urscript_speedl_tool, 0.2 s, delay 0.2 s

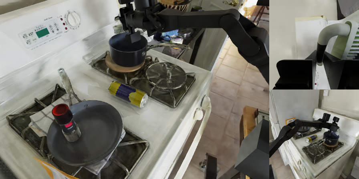R -54 292 710, -55 25 79, 17 97 -18, 8. Camera 508, 1 71 70, 100 -2 0

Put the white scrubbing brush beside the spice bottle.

speedl(in_tool([-0.184, 0.069, -0.183, -0.53, -0.66, -0.38]), a=5)
rq_move(255)
